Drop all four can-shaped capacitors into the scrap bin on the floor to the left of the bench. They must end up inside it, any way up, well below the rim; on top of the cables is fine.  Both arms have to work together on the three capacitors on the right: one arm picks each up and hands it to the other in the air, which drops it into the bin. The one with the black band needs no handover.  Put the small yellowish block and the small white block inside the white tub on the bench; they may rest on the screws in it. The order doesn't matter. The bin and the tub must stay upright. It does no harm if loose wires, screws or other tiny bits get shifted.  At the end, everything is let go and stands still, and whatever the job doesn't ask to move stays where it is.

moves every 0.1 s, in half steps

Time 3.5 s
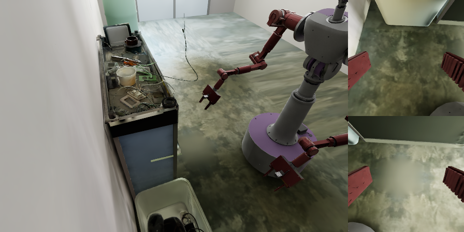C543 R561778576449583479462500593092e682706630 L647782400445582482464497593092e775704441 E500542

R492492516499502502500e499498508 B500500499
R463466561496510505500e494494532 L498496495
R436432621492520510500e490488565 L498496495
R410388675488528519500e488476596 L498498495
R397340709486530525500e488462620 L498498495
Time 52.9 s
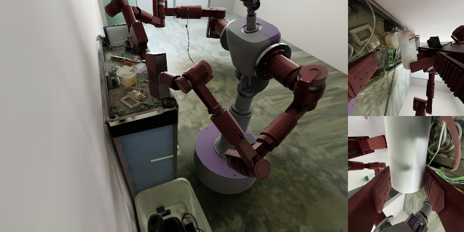C543 R471615451535573441470568567036e477601569 L467612439451531582488405529072e568647344 E500542

L432536633534506469500e440502566
L475514555513502487500e475500530
L496500511
hold
hold
hold
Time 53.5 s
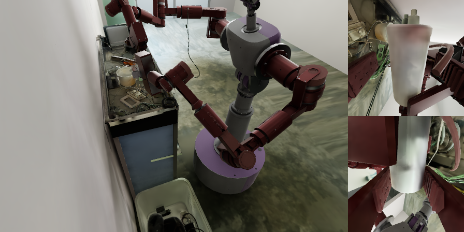C543 R471615452535573441470568567036e478601570 L461616452456527586479404519072e561647352 E500542

L500500500500500500460
L500500500500500500460
L501498498500500500460
L501500498500500500463
L500500500500500500464
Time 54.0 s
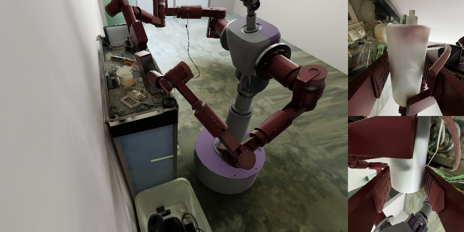C543 R471615452535573441470568567036e478601570 L461616452456527586479404519036e561647352 E500542

L500498500500500500464
L501498498499500502464
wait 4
R501500498500500500519
R500500500500500500519
R500500500500500500513
hold
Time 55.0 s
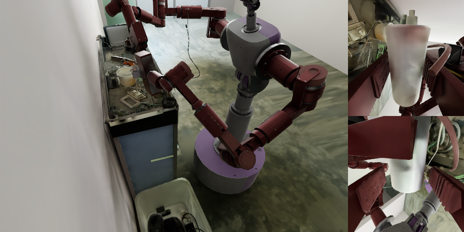C543 R471615452535573441470568567055e478600570 L461616452456527586479404519036e561647352 E500542

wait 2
R482464528
R463430555
R475450536
R496488507
hold
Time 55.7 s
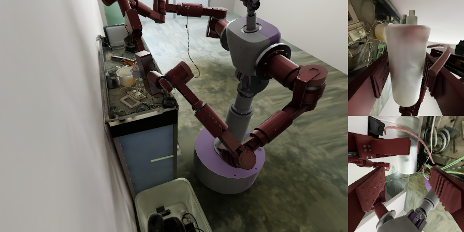C543 R465606459534572440471569567055e478595573 L461616451456527586479404519036e561647352 E500542

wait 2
R492506504e499502504
R472522514502500507500e499500510
R444544530507498517500e499498516
R418566549511496525500e499496523
R399580570514496528500e498498531
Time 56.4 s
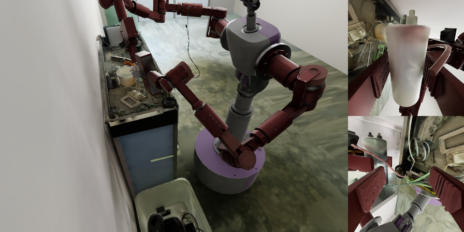C543 R453617466526580446459560569055e478595576 L461616451456527586479404519036e561647352 E500542

R385590592519494532500e498496537
R378594613523490533500e500494538
R375594633528488530500e501494540
R381588648530488529500e501494540
R389582661532486525500e502496545
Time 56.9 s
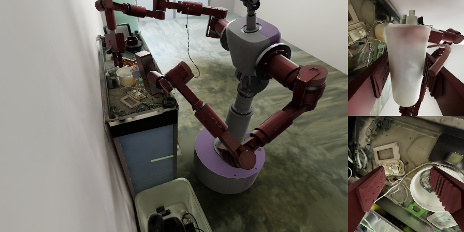C543 R421642500505595469437528573055e478594586 L461616451456527585479404519036e561647352 E500542

R402572668531486521500e503496541
R418560662532486517500e504496539
R432546652530486512500e504494531
R451532629525490506500e504496525
R467522599518494504500e504498520
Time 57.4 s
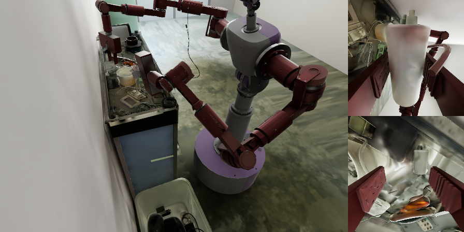C543 R403655536496600493427502568055e478593594 L461616451456527585479404519036e561647352 E500542

R481512557509496503500e502498513
R493504521e501498504
R499500504
hold
hold
hold
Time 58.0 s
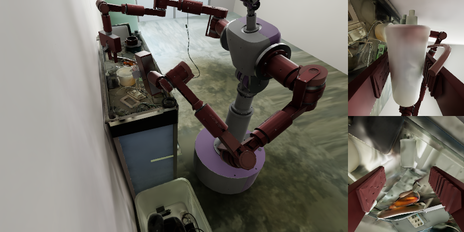C543 R401657544495600497426499567055e479593597 L461616451456527585479404519036e563648351 E500542

L487536424487490502490e525508475
L477612246458470507490e589530424
L485590291467474504490e575526440
L513602250458470499490e595522436
L536606238453472497490e600518437
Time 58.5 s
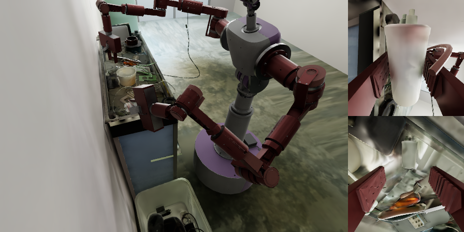C543 R401657544495600497425499567055e479593596 L460638398438549561476414545036e578652339 E500542

L523560343476482496490e561510463
L508512471
hold
hold
hold
